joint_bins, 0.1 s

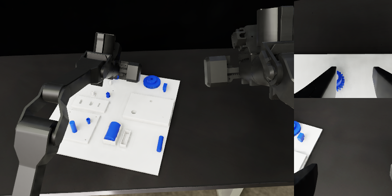R joints -1 70 74 -44 0 -2, 356 -255 283, 77 -1 -64, 0 -100 2, 58. L joints -19 143 117 -14 0 0, 626 36 68, 73 -25 -64, -32 -95 0, 29. Camera -120 -10 716, 68 -5 -73, -8 -100 -1

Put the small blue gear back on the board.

128 128 128 128 128 128 175 129 129 128 128 128 128 96
